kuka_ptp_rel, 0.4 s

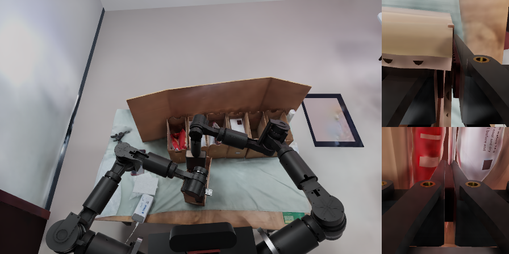R joints -14 81 38 -68 77 102 83, 340 -10 127, -17 2 -99, -14 -99 1, 0. L joints -5 93 -12 -88 -88 86 -14, 233 -21 115, 0 0 -100, -98 19 0, 5. Camera -102 14 1300, 55 -1 -84, -6 -100 -3

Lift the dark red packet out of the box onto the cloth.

R: PTP_REL {A1 0.60, A2 -0.17, A3 0.32, A4 -0.14, A5 0.41, A6 0.69, A7 0.29}
L: GRIP(0.0)
